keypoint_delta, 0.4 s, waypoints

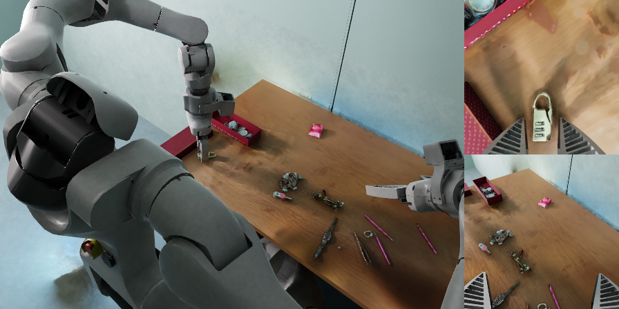R 365 751 637, -16 70 69, 97 0 23, 119. L -84 964 942, -1 100 -1, 26 0 -97, 36. Camera 983, 0 72 70, 100 0 0

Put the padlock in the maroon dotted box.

R500500500496500499504500501 L500500501499499506503499494
